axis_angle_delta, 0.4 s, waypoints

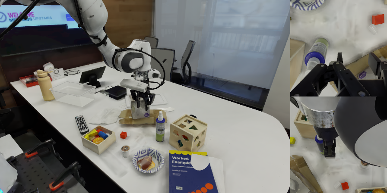R 637 -67 215, 1 1 -100, -13 99 1, 48. Camera 39 -579 669, 69 57 -44, 63 -77 -1

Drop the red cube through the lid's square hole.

position: -6.5 9.8 -12.7; rotation: -0.07 0.01 1.00 10.9; gripper: 4.8
